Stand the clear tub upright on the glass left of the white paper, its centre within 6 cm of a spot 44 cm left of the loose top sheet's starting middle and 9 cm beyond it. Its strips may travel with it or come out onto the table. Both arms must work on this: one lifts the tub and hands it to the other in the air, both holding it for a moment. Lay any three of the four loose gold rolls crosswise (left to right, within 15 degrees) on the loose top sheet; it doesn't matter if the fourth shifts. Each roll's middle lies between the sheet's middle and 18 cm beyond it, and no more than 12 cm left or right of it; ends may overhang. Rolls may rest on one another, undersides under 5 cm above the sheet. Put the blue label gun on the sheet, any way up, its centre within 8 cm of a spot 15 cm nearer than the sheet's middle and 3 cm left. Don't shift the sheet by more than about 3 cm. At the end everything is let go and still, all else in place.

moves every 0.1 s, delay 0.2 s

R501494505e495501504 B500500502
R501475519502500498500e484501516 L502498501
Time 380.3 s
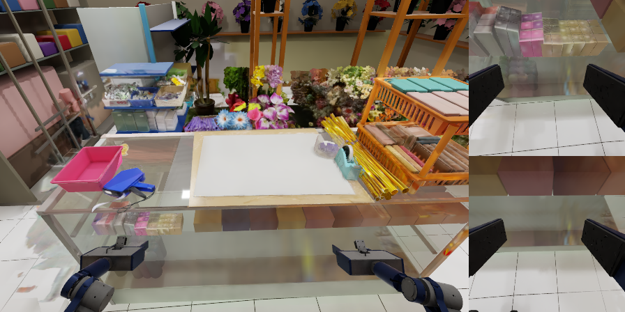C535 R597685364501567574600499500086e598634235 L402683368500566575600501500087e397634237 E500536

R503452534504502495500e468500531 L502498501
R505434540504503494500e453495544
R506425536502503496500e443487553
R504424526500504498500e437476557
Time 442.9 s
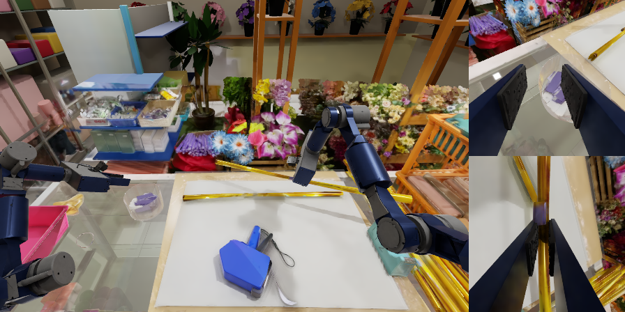C535 R543636402492594533522469593010e573585312 L399634404549565559581492442036e398607301 E500536

R465508488500486499491e492496499
R487503495500495499491e496497500
R497500500
hold
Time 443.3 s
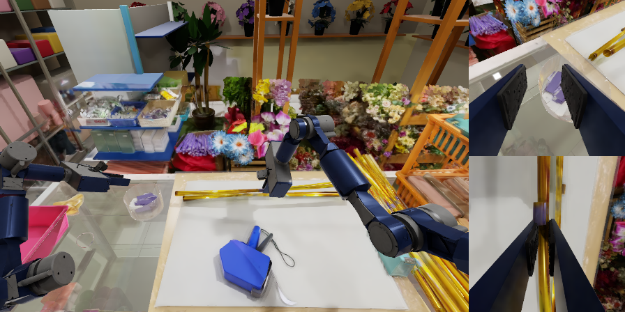C535 R525640396486594530498469595010e569583311 L399634404549565559581492442036e398607301 E500536

hold
hold
R500506500500499501491
R500512500
R500514501500500502491
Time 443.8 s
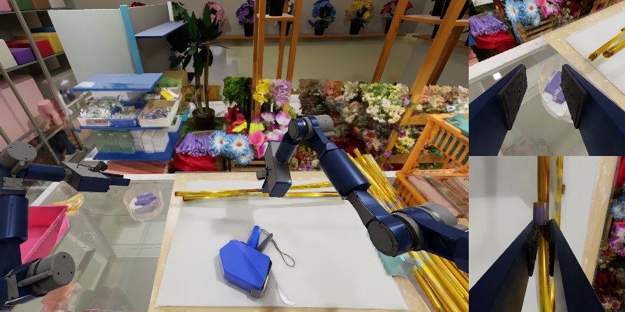C535 R525640397485594531498468595010e569584311 L399634404549565559581492442036e398607301 E500536

R500514501
R500513500500499501491
R500511500500499501491
R500511500
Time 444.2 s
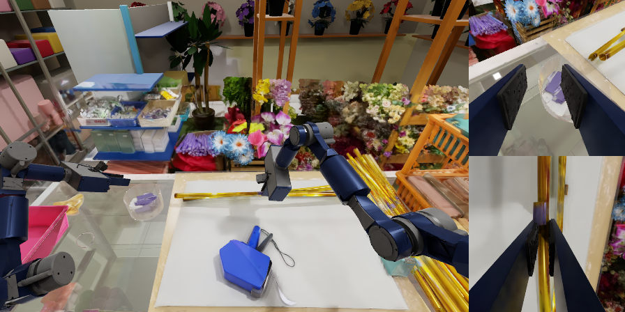C535 R525645397483594531498469595010e570586311 L399634404549565559581492442036e398607301 E500536

R500510500500500501491
R500509500500500502491
R501508500
R500507500
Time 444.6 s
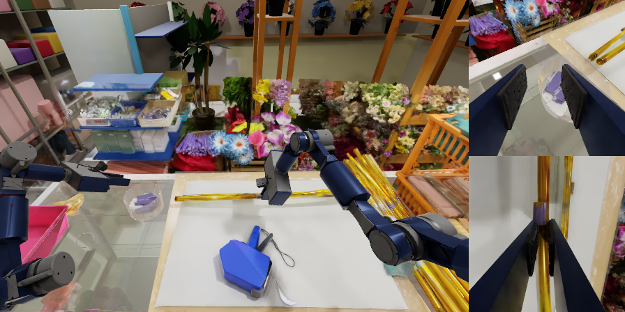C535 R525650397481593530498469595010e571588310 L399634404549565559581492442036e398607301 E500536

R500506500499499501491
R500506500
R500505501
R500505501
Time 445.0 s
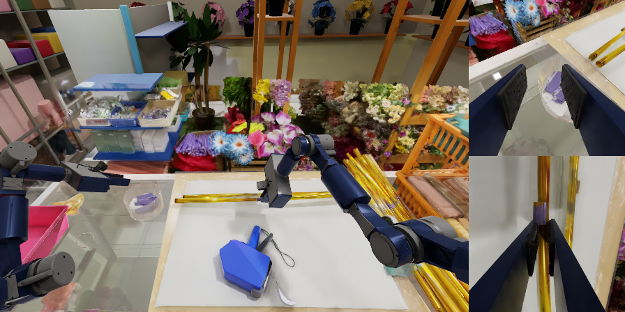C535 R525653397480593529498470595010e571589310 L399634404549565559581492442036e398607301 E500536

R500504500
R500504500
R500504500
R500504500500500501491
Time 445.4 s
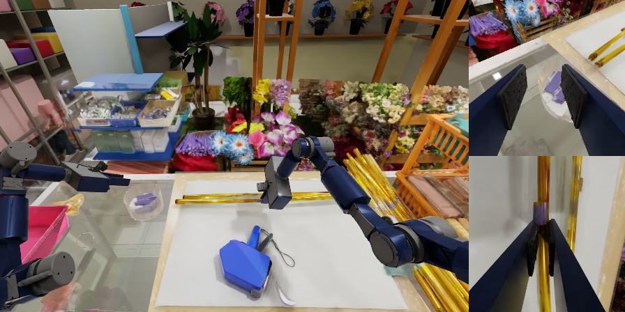C535 R525654397480593529498470595010e571589310 L399634404549565559581492442036e398607301 E500536

R500504500
R500504500
R500504500
R500504500500499501491
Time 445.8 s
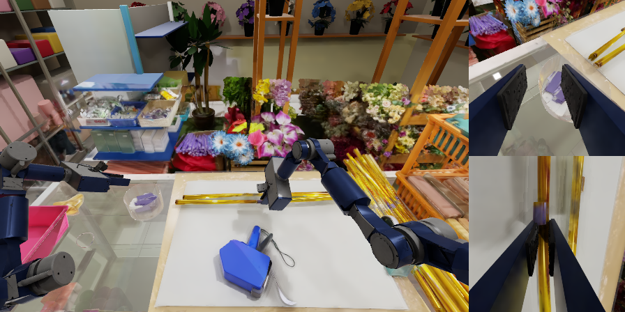C535 R525656397479593530498469595010e571590309 L399634404549565559581492442036e398607301 E500536

R500504500
R500504500
R500502500
hold
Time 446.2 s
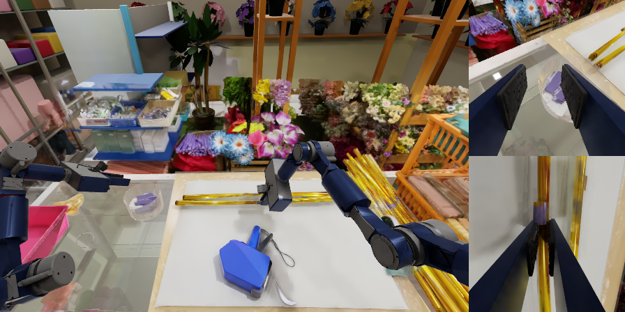C535 R525657397478593530498469595010e572590309 L399634404549565559581492442036e398607301 E500536

hold
hold
R500501500500500500514
R500500500500500500511
hold
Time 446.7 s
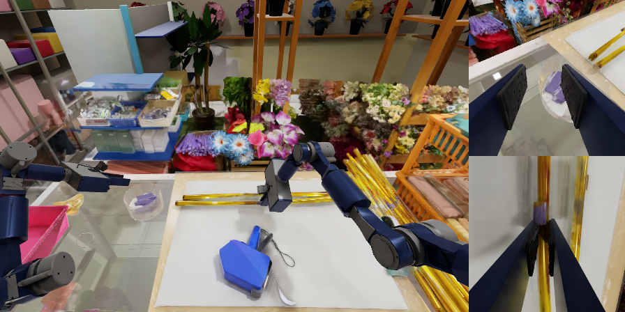C535 R525658397478593530498469595013e572590309 L399634404549565559581492442036e398607301 E500536

hold
hold
hold
R500494499
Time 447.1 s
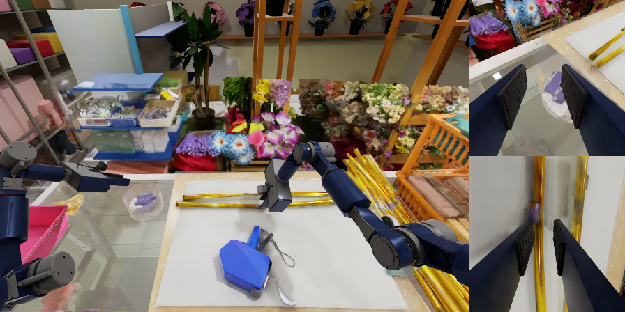C535 R525658397478593530498469595020e572591309 L399634404549565559581492442036e398607301 E500536

R500489497
R499487497
R500487496
R500486496
R500487497
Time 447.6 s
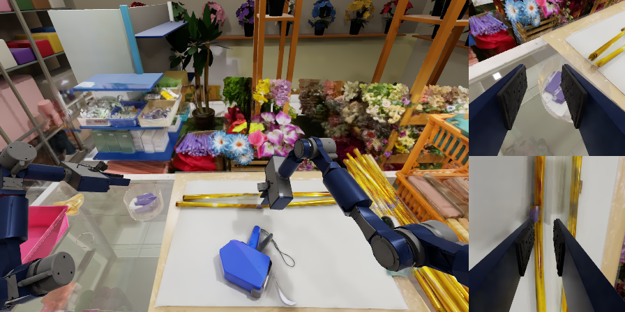C535 R525653396478593530498469595020e572591309 L399634404549565559581492442036e398607301 E500536

R500487497
R500487497
R500492498
R500498499
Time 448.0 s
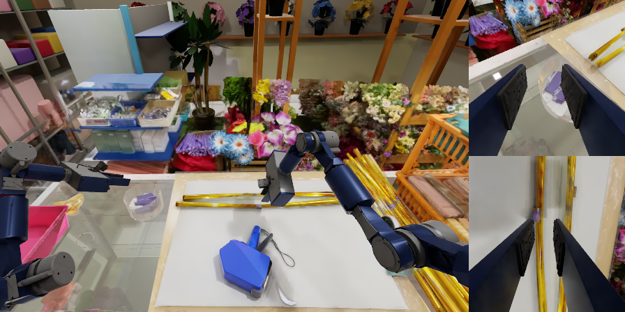C535 R525648395478593529498469595020e572591309 L399634404549565559581492442036e398607301 E500536

hold
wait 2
R509500504500504500500e502500501
R535499512498513500500e507499503
R569497520496525499500e514496506
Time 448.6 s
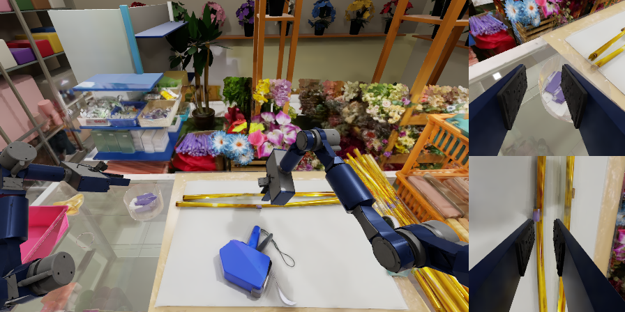C535 R526646395478593530500469595020e574591309 L399634404549565559581492442036e398607301 E500536

R598495522495536499500e520494508
R619494516493543499500e525492509
R632493505492549500500e529489510
R633492491492551500500e531489509
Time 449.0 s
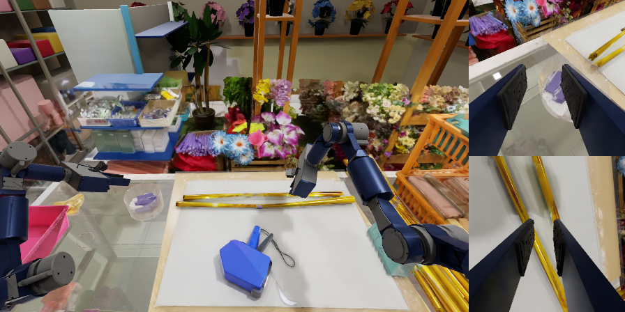C535 R558646402491595530539476589020e580590311 L399634404549565559581492442036e398607301 E500536

R623493477493549501500e530490507
R611493467493546501500e529491505
R589494463494541502500e525491504
R563496468495531502500e519493502
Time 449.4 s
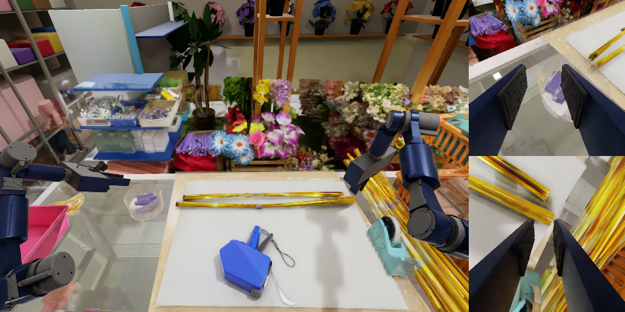C535 R612643396509598517590485540020e592586315 L399634404549565559581492442036e398607301 E500536

R536498479497518501500e512495501
R513499492499506500500e504499500
R502500499
hold
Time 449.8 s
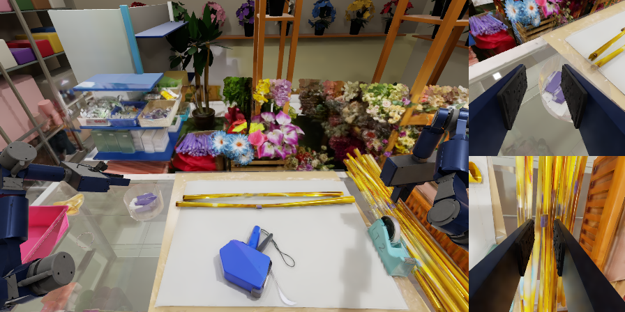C535 R636641385512599508599488504020e599583316 L399634404549565559581492442036e398607301 E500536

hold
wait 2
R501505500
R501509501
R501510501
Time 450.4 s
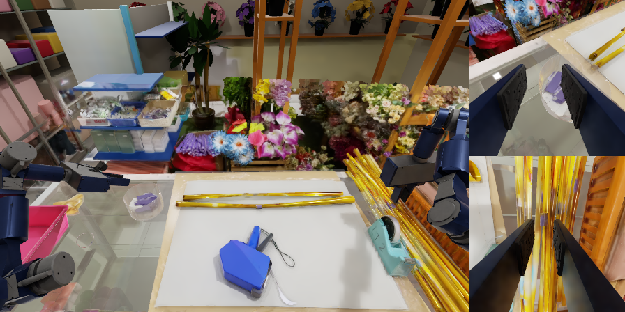C535 R636641385512599507599488504020e599583316 L399634404549565559581492442036e398607301 E500536

R501509500
R501508500
R501507501
R501506501
